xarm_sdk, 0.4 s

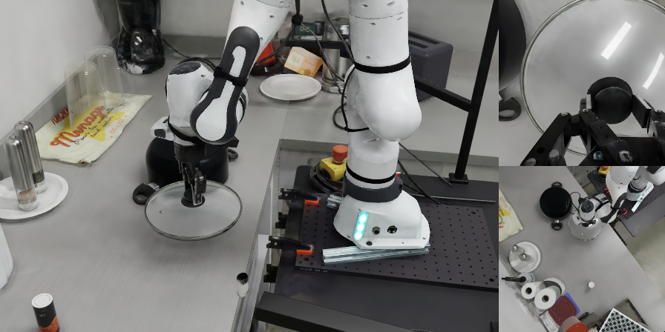R 422 -2 118, 0 -1 -100, -58 82 -1, 47. Camera 91 1143 947, 14 -84 -53, -99 -16 0
arm.set_servo_cartesian([421.6, -1.6, 117.9, -179.4, -0.5, -144.7])
arm.set_gripper_position(480)

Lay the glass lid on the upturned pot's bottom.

arm.set_servo_cartesian([419.7, -32.2, 199.6, -180.0, -0.2, -145.5])
arm.set_gripper_position(79)
